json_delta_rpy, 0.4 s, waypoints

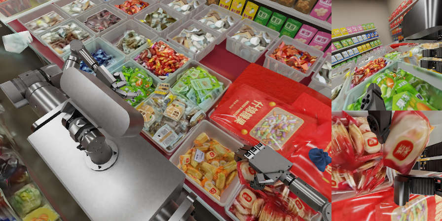R 369 -295 213, -13 -6 -99, -70 -70 13, 64, tips -59 -56 143, -78 -131 143, -52 -147 140, -6 -90 65. L 366 430 217, 93 3 -37, 4 -100 1, 129, tips -62 47 147, -95 192 126, -74 219 119, -11 105 32. Camera -22 -199 1009, 40 37 -84, 67 -74 0

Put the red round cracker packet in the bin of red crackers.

{"right": {"position": {"x": 21.6, "y": -82.8, "z": -23.7}, "rotation": {"roll": 2.5, "pitch": -6.8, "yaw": -6.9}, "thumb": {"thumb_x": -0.1, "thumb_y": 0.6, "thumb_z": 0.4}, "index": {"index_x": -0.4, "index_y": -0.6, "index_z": 0.2}, "middle": {"middle_x": -0.1, "middle_y": -0.1, "middle_z": 0.0}}, "left": {"position": {"x": 1.2, "y": -0.2, "z": 2.1}, "middle": {"middle_x": -0.1, "middle_y": 0.2, "middle_z": -0.1}}}
